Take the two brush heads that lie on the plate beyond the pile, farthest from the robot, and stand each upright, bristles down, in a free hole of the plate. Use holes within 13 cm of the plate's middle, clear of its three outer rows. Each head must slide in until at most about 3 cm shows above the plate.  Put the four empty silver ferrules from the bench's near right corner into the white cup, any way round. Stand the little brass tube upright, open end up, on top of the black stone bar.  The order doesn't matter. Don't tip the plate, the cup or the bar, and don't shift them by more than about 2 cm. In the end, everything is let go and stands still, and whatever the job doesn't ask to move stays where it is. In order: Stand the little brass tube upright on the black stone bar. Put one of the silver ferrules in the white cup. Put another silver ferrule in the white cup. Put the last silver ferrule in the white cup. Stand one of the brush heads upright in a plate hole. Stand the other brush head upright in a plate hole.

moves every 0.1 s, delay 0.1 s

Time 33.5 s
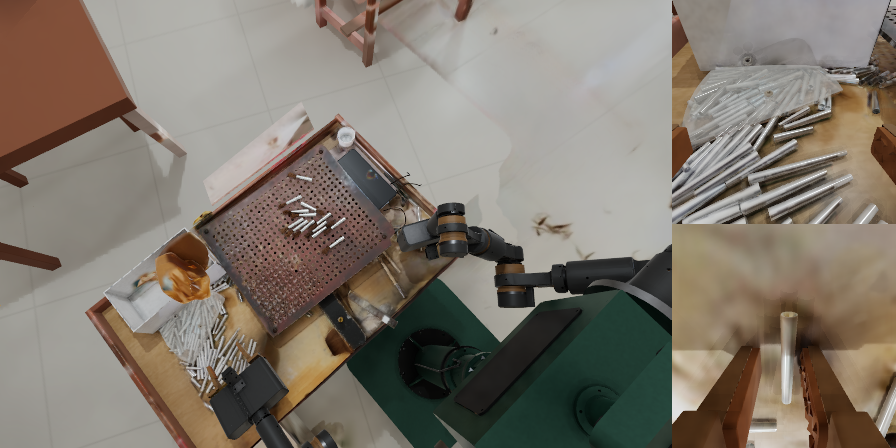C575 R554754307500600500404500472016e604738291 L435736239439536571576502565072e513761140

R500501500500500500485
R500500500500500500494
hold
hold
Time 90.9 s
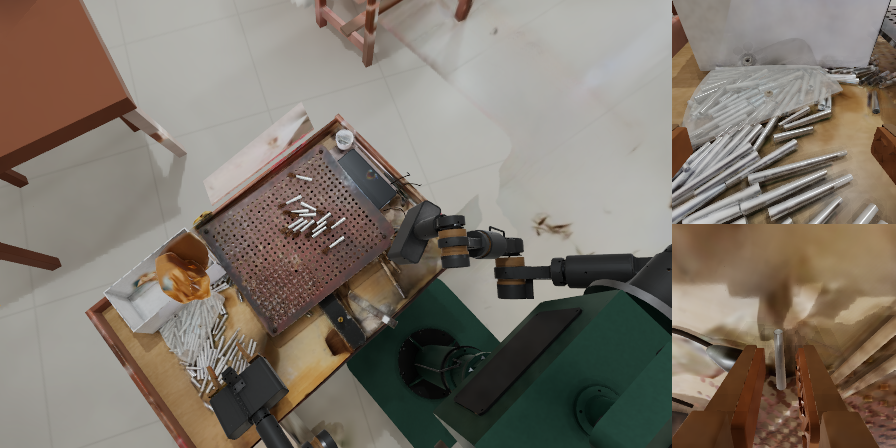C575 R537751309478597510455499411012e604738296 L435736239439536571576502565072e513761140

R499503500
R499504500
R499504500
R500502501
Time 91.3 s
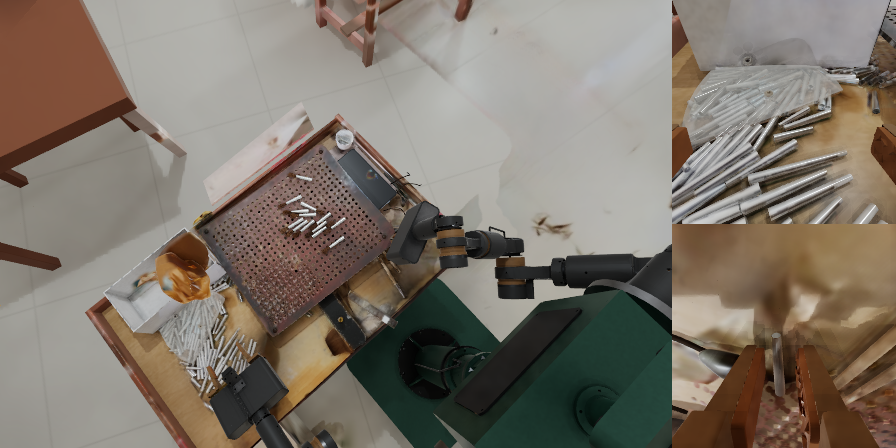C575 R536752309478597510455499411012e605739296 L435736239439536571576502565072e513761140

R500502501
R499502500
R500503500
R500503500
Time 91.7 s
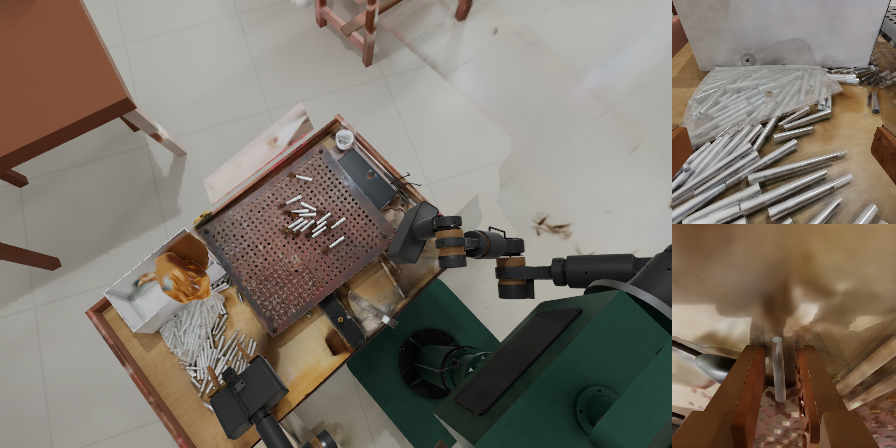C575 R536753309478597510455499411012e605739296 L435736239439536571576502565072e513761140

R500503500
R500503500
R500500500
R500500500
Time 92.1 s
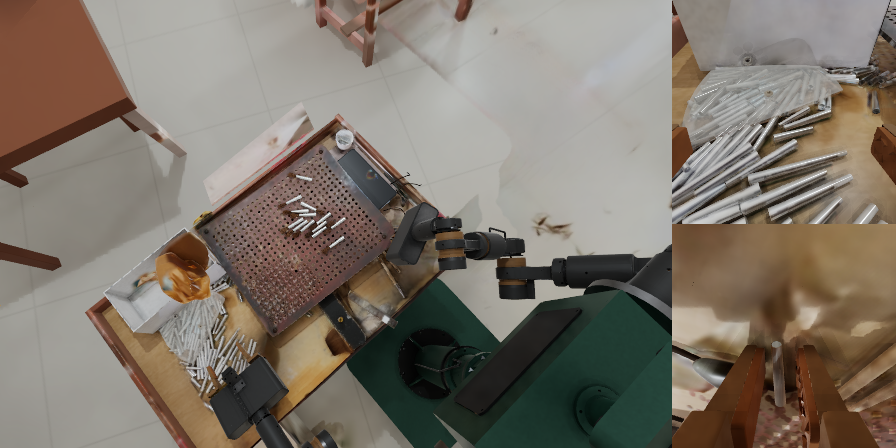C575 R536753309478597511455500410012e606739296 L435736239439536571576502565072e513761140

R501501500
R501499500
R500498500
R500498500
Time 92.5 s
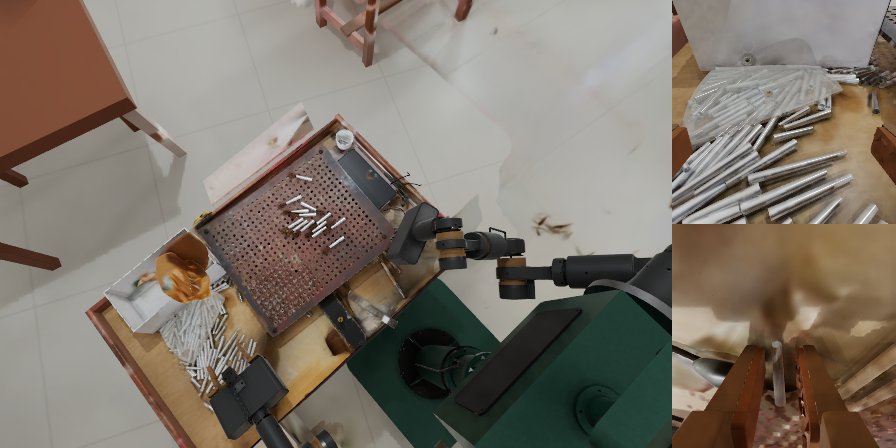C575 R536753309477597511456500410012e606739296 L435736239439536571576502565072e513761140

hold
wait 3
R500501500
R500501500500500500488
R500501500500500500488
